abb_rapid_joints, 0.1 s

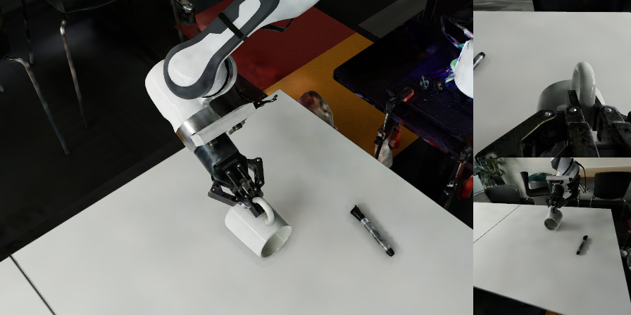R joints -35 67 11 -67 45 94 43, 648 -94 105, 2 91 -42, 100 -3 -1, 13. Camera 1177 410 1078, -45 -49 -75, -73 68 0
MoveAbsJ [-34.6,67.4,10.7,-66.9,45.1,94.3,42.5], vmax, fine, tool0;
g_MoveTo 13.3;

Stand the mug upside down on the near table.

g_MoveTo 0.0;
